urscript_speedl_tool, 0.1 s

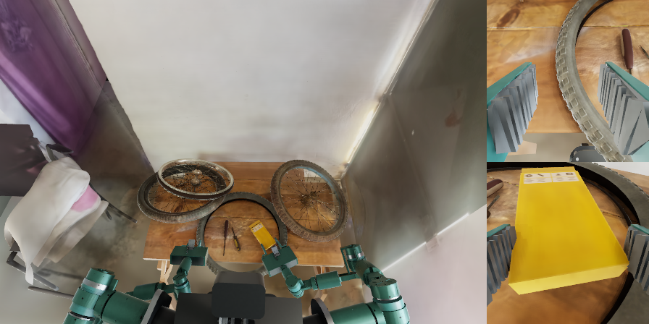R 141 1463 461, -33 45 83, 92 -5 39, 70. L -227 1371 434, 3 72 69, 100 0 -5, 40. Camera 1548, 0 83 55, 100 0 0

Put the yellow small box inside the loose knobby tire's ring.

speedl(in_tool([0.070, -0.080, 0.243, -0.23, -0.08, 0.06]), a=5) # right
rq_move(156) # right
speedl(in_tool([0.000, 0.000, 0.000, 0.00, 0.00, 0.00]), a=5) # left
rq_move(127) # left
